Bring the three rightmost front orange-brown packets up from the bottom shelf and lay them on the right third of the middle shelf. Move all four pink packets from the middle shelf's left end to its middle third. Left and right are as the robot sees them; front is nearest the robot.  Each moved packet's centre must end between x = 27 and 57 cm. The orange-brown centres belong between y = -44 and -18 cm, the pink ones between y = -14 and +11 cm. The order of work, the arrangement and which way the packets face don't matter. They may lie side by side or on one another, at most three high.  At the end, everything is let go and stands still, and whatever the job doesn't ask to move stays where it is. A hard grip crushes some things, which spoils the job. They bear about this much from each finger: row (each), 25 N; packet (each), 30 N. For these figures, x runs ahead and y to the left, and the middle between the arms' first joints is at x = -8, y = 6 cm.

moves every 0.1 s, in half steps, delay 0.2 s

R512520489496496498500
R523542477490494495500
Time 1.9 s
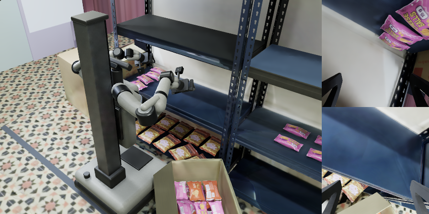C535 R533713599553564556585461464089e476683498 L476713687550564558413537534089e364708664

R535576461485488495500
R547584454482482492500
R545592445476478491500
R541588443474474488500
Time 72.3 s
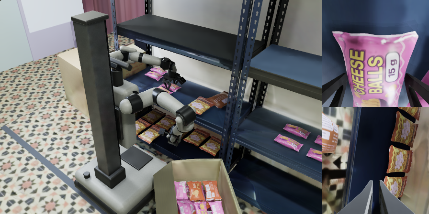C535 R518810602507577563539440570009e523703523 L514756680497599510432505427076e433689670

L501494502
L501496502
hold
hold
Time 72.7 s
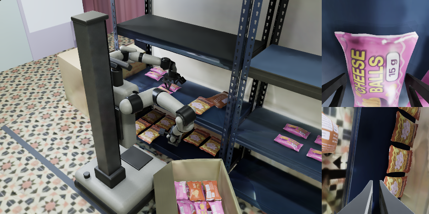C535 R518810602507577563539440570009e523703523 L515756680497599510432506427077e433689670

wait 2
L499472498
L497446500
L487440519506500500460
L478446538510502499460
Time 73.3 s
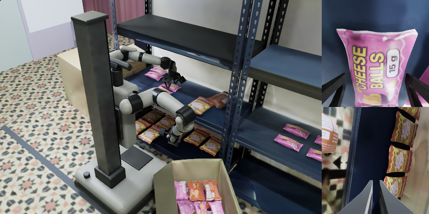C535 R518810602507577563539440570009e523703523 L514755680497599511432506427077e433688669

L457468575517504501460
L446484603523504502464e447470504
L436496628525504502480e446478505
L439496631524504503500
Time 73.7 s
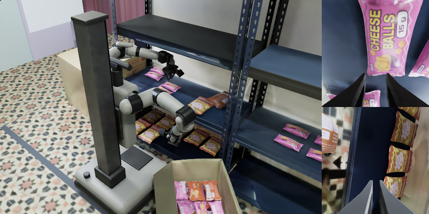C535 R518810602507577563539440570009e523703523 L512744687498598517430511429027e428681669

L440498638524502503505
L443502638522504504505
L446506627518504505505
L445514617514502507505
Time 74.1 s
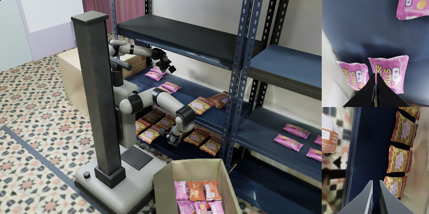C535 R518810602507577563539440570009e523703523 L499742715497593536426523436002e418678670

L460512585511502504500
L472508559508502503500
L488504529
L496502511e494510505
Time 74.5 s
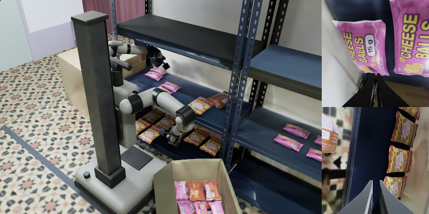C535 R518810602507577563539440570009e523703523 L490744735494589545425525439003e415680672

Le494508505
L499506498
L493506498
L494504500
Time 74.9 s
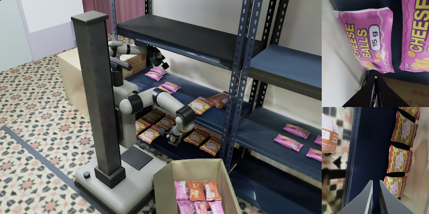C535 R518810602507577563539440570009e523703523 L489744739494588547424526441003e415682672

hold
L499504498
hold
hold
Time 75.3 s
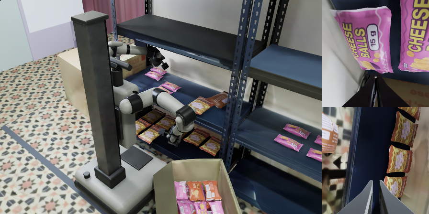C535 R518810602507577563539440570009e523703523 L489744739494588547424526441003e415682672

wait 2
L512500508500488500500
L526502517500476500500
L532522512500480500500
L528544499499492498500
